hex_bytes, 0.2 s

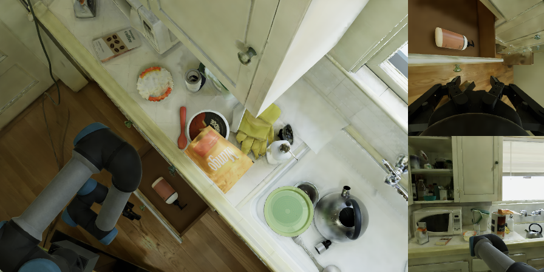R -300 1903 12, 58 74 -34, 48 -65 -59, 77. Camera 1535, 0 98 18, 100 0 0

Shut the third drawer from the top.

7DC6DF8697F29277BE186
